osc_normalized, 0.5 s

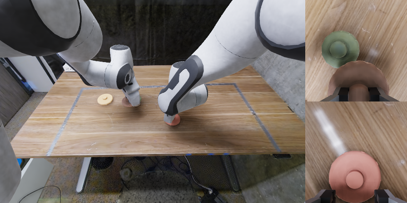R 484 -77 60, 0 0 -100, 87 -50 0, 43. L 560 159 97, 1 1 -100, -87 -50 -2, 21. Camera 20 37 629, 69 0 -72, -2 -100 -1

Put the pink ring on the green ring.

[0.000, 0.000, 0.000, 0.000, 0.000, 0.000, -0.12, 0.002, -0.002, 0.002, 0.000, 0.000, 0.000, 1.00]
